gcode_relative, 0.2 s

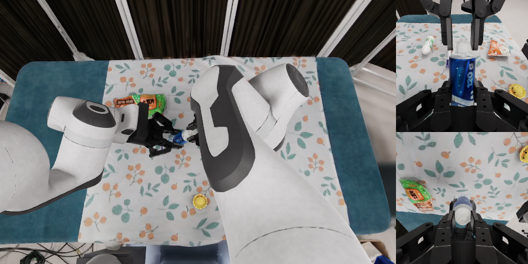R 394 -25 219, 1 58 -82, -100 -6 -5, 24. L 394 23 162, -1 -82 -58, -100 1 1, 28. Camera 157 -37 853, 35 0 -94, 0 -100 0

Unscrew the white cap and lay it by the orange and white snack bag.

T1 G91 G1 X0.0 Y0.0 Z0.0 A-1.6 B-10.4 C14.9 S0.0
T2 G91 G1 X0.0 Y0.0 Z0.0 A0.0 B0.0 C0.0 S0.0
